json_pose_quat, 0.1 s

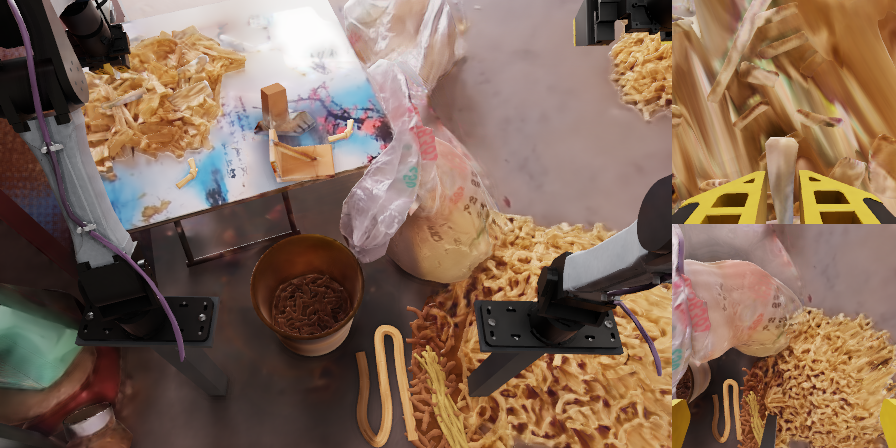R 279 -355 317, 50 -1 -87, 1 -100 2, 93. L 478 454 90, 30 10 -95, 27 -96 -1, 11. Camera -244 0 718, 51 2 -86, 2 -100 -1
{"right": {"position": [0.279, -0.355, 0.317], "rotation": [0.010, 0.966, 0.010, 0.259], "gripper": 0.093}, "left": {"position": [0.478, 0.454, 0.090], "rotation": [0.028, -0.978, -0.133, -0.156], "gripper": 0.011}}

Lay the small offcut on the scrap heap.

{"right": {"position": [0.279, -0.355, 0.318]}, "left": {"position": [0.491, 0.457, 0.070], "rotation": [0.021, -0.977, -0.126, -0.169], "gripper": 0.000}}
